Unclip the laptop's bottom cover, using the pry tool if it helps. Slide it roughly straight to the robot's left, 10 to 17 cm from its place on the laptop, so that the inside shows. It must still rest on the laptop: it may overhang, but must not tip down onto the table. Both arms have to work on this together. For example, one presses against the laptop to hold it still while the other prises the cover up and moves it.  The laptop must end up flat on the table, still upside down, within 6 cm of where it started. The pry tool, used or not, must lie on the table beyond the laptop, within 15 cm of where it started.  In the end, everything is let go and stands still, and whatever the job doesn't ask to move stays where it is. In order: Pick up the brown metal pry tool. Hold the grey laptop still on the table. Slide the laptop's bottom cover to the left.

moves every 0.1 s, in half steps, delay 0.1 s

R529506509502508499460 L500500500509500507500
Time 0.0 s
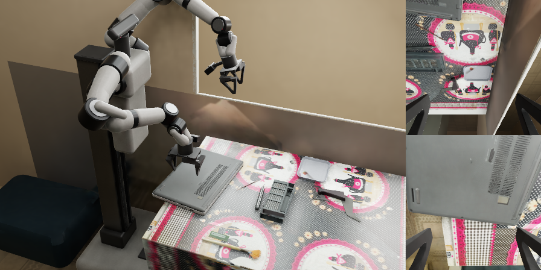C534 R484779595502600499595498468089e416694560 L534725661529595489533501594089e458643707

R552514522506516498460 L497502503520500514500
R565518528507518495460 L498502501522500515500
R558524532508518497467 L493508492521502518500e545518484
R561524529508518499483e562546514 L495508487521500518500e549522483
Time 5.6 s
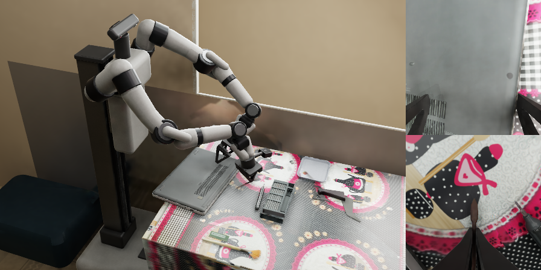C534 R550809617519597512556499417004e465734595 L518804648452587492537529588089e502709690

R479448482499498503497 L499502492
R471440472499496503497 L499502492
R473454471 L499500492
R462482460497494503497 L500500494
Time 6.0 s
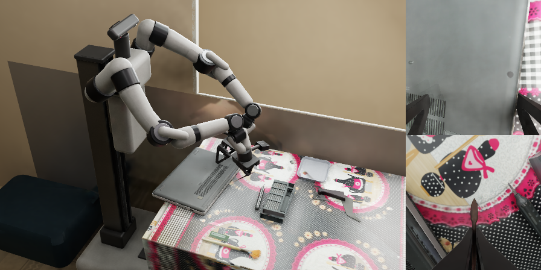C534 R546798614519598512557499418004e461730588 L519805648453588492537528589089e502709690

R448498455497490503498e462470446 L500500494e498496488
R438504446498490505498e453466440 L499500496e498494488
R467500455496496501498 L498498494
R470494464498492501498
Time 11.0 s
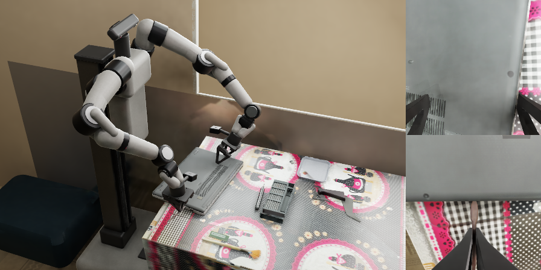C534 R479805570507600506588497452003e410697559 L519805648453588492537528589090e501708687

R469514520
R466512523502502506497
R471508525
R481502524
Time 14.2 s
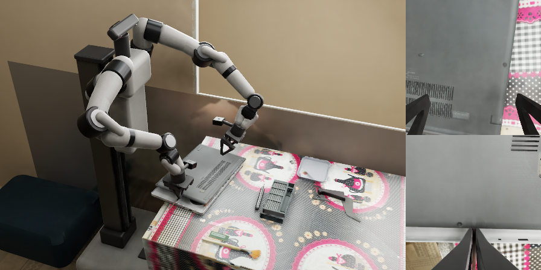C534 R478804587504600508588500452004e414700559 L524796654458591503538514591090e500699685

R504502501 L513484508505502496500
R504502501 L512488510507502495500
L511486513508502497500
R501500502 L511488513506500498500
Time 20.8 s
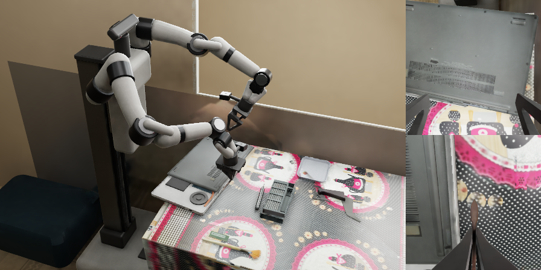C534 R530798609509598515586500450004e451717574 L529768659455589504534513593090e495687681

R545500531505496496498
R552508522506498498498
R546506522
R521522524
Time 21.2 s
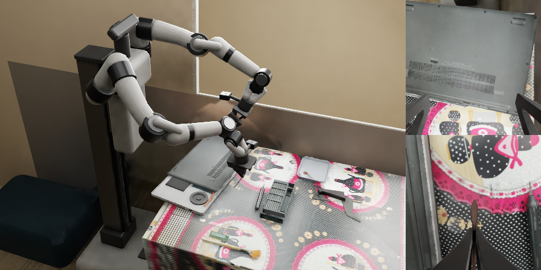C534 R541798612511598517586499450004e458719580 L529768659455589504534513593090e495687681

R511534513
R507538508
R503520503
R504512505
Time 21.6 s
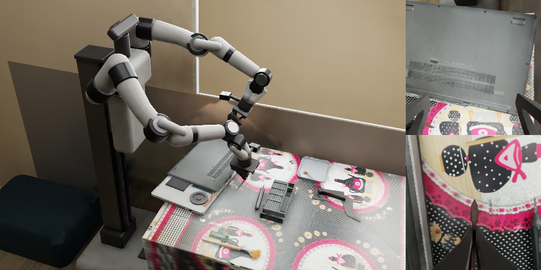C534 R543804615510598518587501450003e461722584 L529768659455589504534513593090e495687681

R504514505
R503516503
R498516501
R500512500
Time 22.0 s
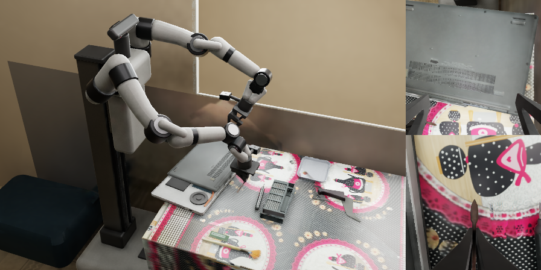C534 R543807615509598518587501451003e461724585 L529768659455589504534513593090e495687681

R503510501
R503510503
R503512503
R503508501
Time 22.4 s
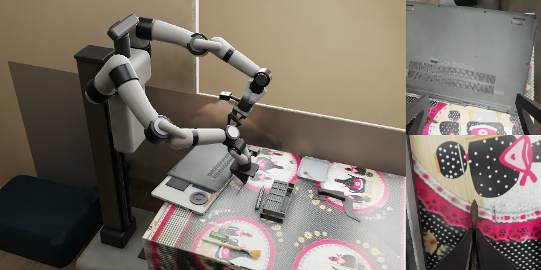C534 R543809615509598518587501451003e461725586 L529768659455589504534513593090e495687681

hold
hold
hold
hold
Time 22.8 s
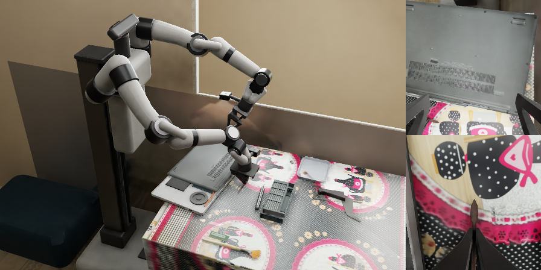C534 R543810615510598518587501451003e462725586 L529768659455589504534513593090e495687681

hold
hold
R500502500499498498514
R500502500500498500510
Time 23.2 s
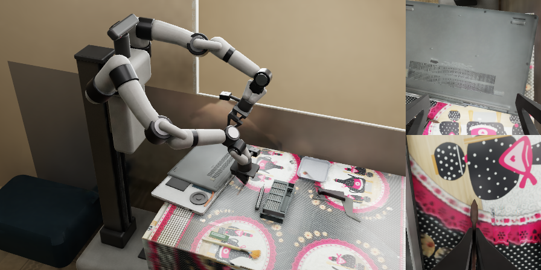C534 R544810616510598518587500451004e462725586 L529768659455589504534513593090e495687681

R499500503500500500507
hold
hold
hold
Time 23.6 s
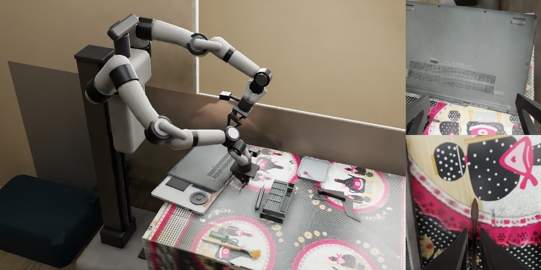C534 R544810616510598518588500452013e461725586 L529768659455589504534513593090e495687681

R500470500
R500442500
R495424491499500498533
R486426484500500500532
R467424467498502501519
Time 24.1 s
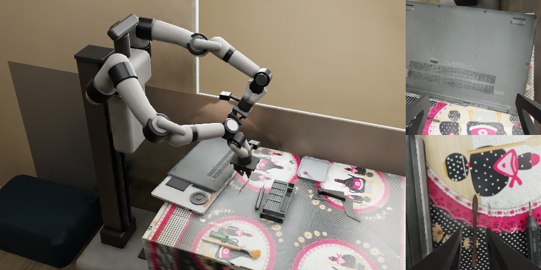C534 R544801616512597519588499452026e460721583 L529768659455589504534513593090e495687681

R453420457
R470450468
R489484481
R495504498
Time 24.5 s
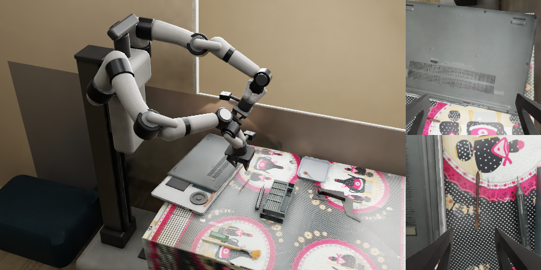C534 R538786610513598518588497452044e454712575 L529768659455589504534513593090e495687681

R494504502
R494502502
R494502502
R496502501
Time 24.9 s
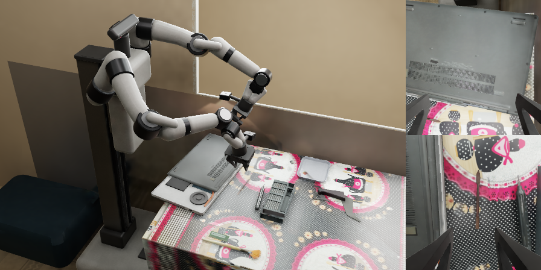C534 R538786610513598518588498452044e454712575 L529768659455589504534513593090e495687681

hold
hold
hold
hold
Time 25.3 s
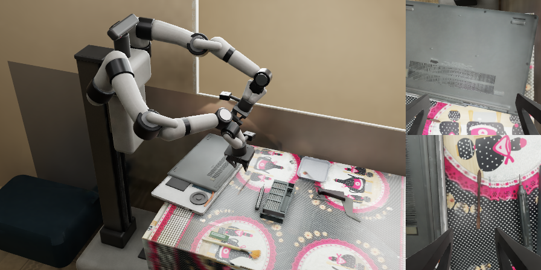C534 R537787610512598518587498452044e454712575 L529768659455589504534513593090e495687681

hold
hold
hold
hold
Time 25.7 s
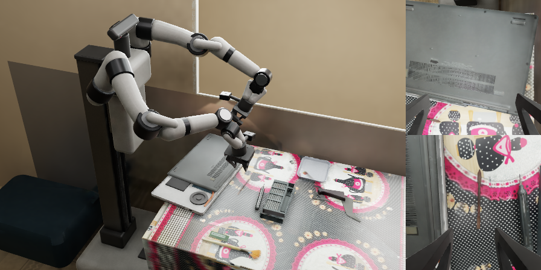C534 R537787610512598518587498452044e454712575 L529769659455589504534513593090e495687681

hold
hold
hold
hold
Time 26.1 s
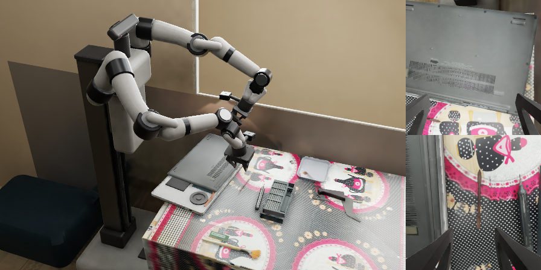C534 R537787610512598518587498452044e454712575 L529769659455589504534513593090e495687681

done
